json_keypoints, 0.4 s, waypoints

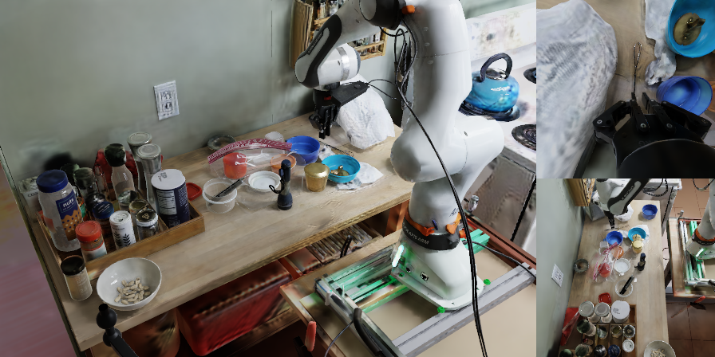R 546 -116 48, -5 -2 -100, -24 97 0, 20. Camera -549 781 915, 68 -42 -60, -53 -85 0
{"arm": {"points": [552.3, -114.3, 167.7, 551.3, -135.9, 47.9, 541.4, -96.7, 47.8]}}

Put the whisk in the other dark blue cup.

{"arm": {"points": [559.1, -114.4, 141.5, 559.7, -134.9, 21.6, 549.9, -95.6, 21.7]}}
